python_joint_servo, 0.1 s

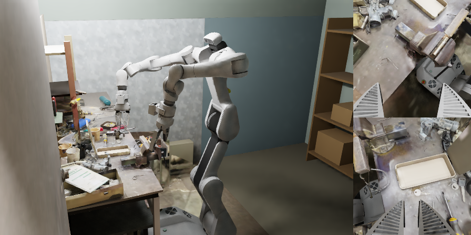R joints -9 -57 -67 -107 28 -59 53, 401 -136 115, 13 38 -92, 95 -32 0, 28. L joints -64 80 140 -126 -75 64 -17, 296 277 170, 17 -20 -97, -77 -64 -1, 119. Base. Camera 738 1708 863, -33 -88 -34, -93 35 0
right.servo_j([-0.154, -1.000, -1.163, -1.876, 0.495, -1.023, 0.919])
right.gripper.move(0.028)
left.servo_j([-1.110, 1.401, 2.447, -2.206, -1.301, 1.121, -0.291])
left.gripper.move(0.119)
base.move(0.000, 0.000, 0.000)

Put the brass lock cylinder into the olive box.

right.servo_j([-0.037, -0.908, -1.293, -1.722, 0.371, -1.007, 1.049])
right.gripper.move(0.030)
